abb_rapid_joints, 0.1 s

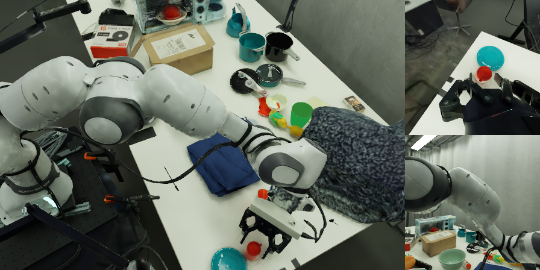R joints -22 57 -12 -72 -23 105 -49, 494 -437 30, -57 -29 -77, -49 87 3, 66. Camera 255 -604 929, 25 53 -81, 91 -42 0
MoveAbsJ [-21.8,56.8,-11.9,-72.2,-23.1,104.6,-49.3], vmax, fine, tool0;
g_MoveTo 66.2;

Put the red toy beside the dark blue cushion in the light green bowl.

MoveAbsJ [-21.0,55.5,-12.8,-75.9,-24.4,107.9,-47.4], vmax, fine, tool0;
g_MoveTo 66.8;
